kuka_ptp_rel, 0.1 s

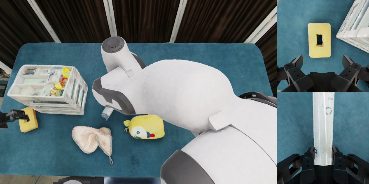R joints 22 24 11 -121 -7 144 19, 489 63 83, 0 0 -100, -44 -90 0, 32. L joints 34 -9 8 -160 -12 153 -17, 294 499 114, 11 -6 -99, 43 -90 10, 85. Camera 180 -31 841, 35 2 -94, 5 -100 -1

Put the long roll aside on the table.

R: PTP_REL {A1 -0.15, A2 -0.38, A3 0.07, A4 0.18, A5 0.16, A6 -0.56, A7 -0.23}
R: GRIP(0.0)
